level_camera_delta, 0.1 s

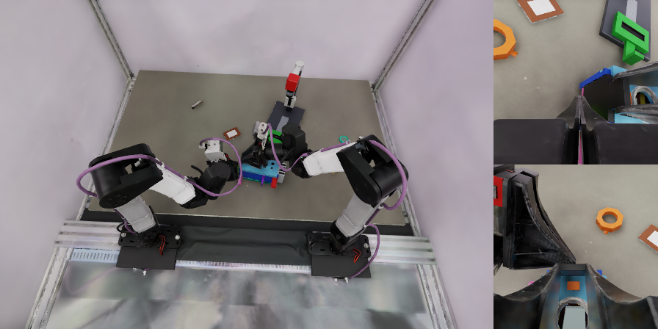R 3 770 461, -95 25 19, 21 6 98, 27. L -31 811 458, 29 33 90, 88 -45 -12, 0. Camera 869, 1 87 49, 100 -2 0

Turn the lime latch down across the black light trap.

R500500500500500500497 L503509500497503500500
